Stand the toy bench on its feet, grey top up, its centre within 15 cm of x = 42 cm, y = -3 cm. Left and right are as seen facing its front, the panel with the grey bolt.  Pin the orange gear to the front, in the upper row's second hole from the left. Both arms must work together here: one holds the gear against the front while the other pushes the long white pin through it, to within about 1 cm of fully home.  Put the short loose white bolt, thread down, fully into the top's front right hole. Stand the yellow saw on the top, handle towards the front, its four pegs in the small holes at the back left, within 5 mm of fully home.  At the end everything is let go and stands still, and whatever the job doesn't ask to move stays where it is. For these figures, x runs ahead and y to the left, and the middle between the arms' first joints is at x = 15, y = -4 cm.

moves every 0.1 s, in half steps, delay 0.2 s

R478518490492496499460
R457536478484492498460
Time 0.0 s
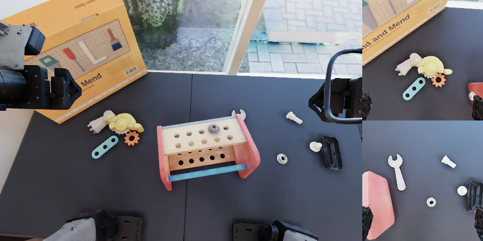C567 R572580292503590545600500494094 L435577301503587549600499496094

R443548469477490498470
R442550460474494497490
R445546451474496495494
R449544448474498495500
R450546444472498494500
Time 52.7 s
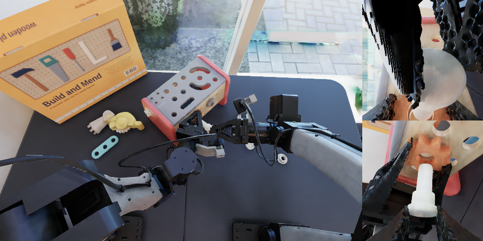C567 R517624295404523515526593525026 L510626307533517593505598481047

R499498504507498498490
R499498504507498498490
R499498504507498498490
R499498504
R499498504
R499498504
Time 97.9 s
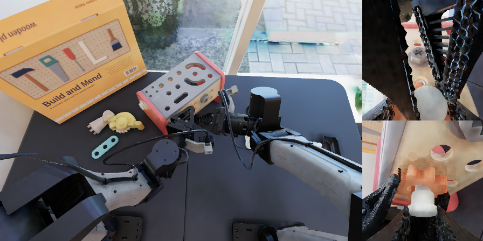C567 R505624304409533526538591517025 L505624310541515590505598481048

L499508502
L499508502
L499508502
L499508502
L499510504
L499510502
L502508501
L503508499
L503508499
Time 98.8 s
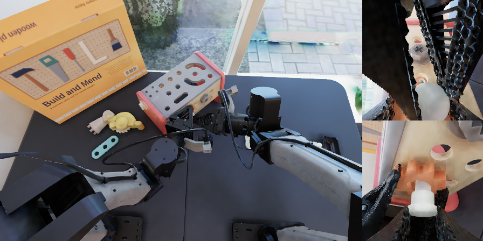C567 R505624304409533526538591517025 L504624310540516590505598481048

L502508501
L502508501
L503508499
L503508499
L501506498
L501504498
L501504498
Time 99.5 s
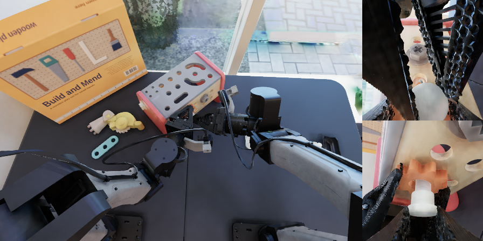C567 R505624304409533526538591517025 L504625310541516590505598481048

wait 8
R499500502 L501504498
R497502503 L501506498
R496502505 L500506500
R495502507 L500504500
R495502507
R495502507
R495502507
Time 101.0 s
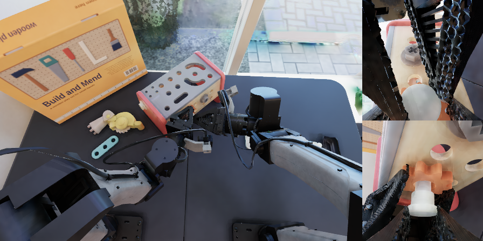C567 R504624304409532526537591517025 L504626310541517590504598480048

R495502507
R496502505
R498502506
R499502504
R499502504
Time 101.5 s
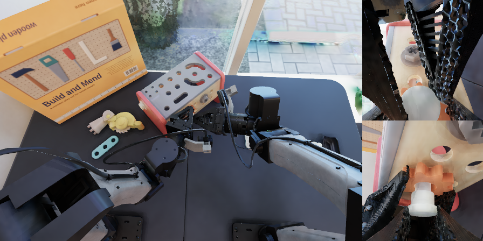C567 R504625304409532525537591517025 L504626310541517590504598480048

R499502504
R501502504
R501502504
hold
hold
hold
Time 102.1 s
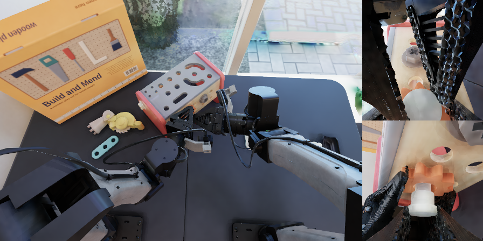C567 R503625304409532525537591517025 L505626310541516590505598480048

L499500497
L497500497
L498500495
L498500495
L498500493
L501500492
L501498490
L501498490
L501498490
L502498488
L501498490
L499498491
L498498493
L498498493
L498498493
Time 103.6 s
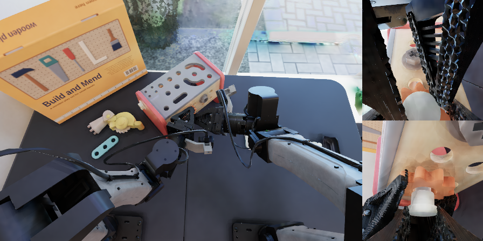C567 R503625304409532525537591517025 L505626310541516590505598480048

L498498493
L499496496
L501494496
L503496499
hold
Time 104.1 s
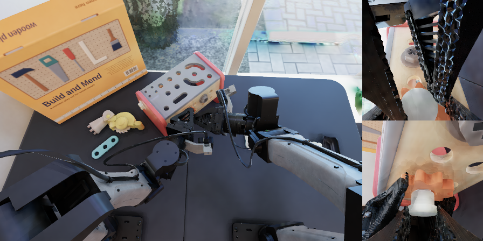C567 R503625304409532525537591517025 L505626309540516590505598480048

hold
L503498497
L504498495
L506498496
L508498494
L508498494
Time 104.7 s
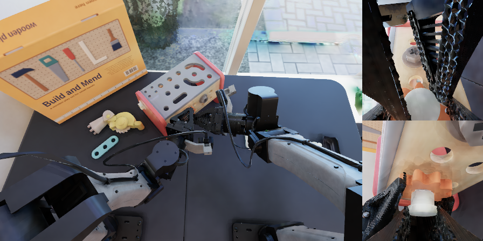C567 R503625304409532525537591517025 L504626309540517590505598480048

L508498496
L508498496
R504500501 L508498496
L508498496
L508498496
L507498498
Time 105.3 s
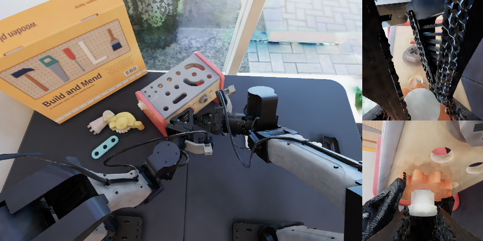C567 R503625304409532524537591517025 L504626309539517591505598480048

L507498498
L507498498
L507498498
L507498498
L505498498
L505498498
R500500500499498497490 L504498499
R502500501 L504498501
L503498503
R501498503499496497490 L502498505
L502496505
R501498503496494499490 L503496503
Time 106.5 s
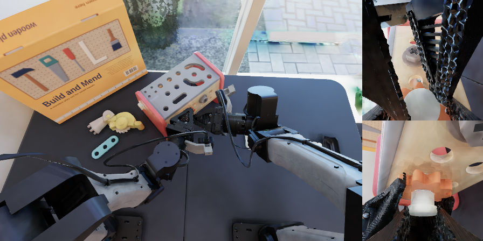C567 R503625304409533524537591517025 L504626309538517591505598480048

L503496503
R501498503498494499490 L503498503
L503498503
R501500503498494499490 L503498503
R502500501498494499490 L503498503
